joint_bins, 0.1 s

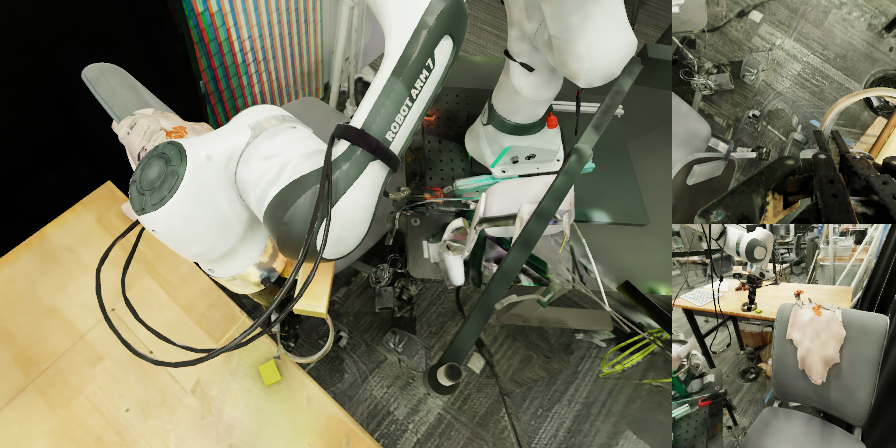R joints 28 26 20 -97 8 109 48, 384 468 56, -35 3 -94, 9 100 -1, 7. Camera 336 652 686, 2 -46 -89, -100 -7 1

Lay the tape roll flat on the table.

133 138 128 144 127 127 139 1
